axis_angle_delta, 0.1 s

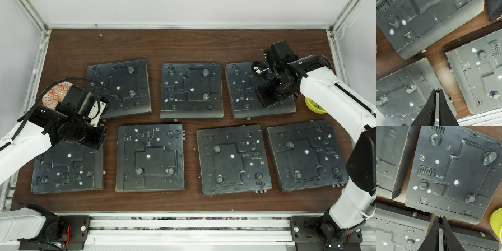R 391 -237 93, 20 9 -98, 42 -91 0, 4. L 262 279 94, 21 -9 -97, -37 -93 1, 4. Camera -1 6 861, 36 0 -93, 0 -100 0

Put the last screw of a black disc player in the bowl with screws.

right position: 0.3 -4.6 1.5; rotation: 0.24 -0.50 -0.83 2.0; gripper: 0.0
left position: -0.8 -4.3 1.1; rotation: -0.01 -0.12 -0.99 5.2; gripper: 0.0
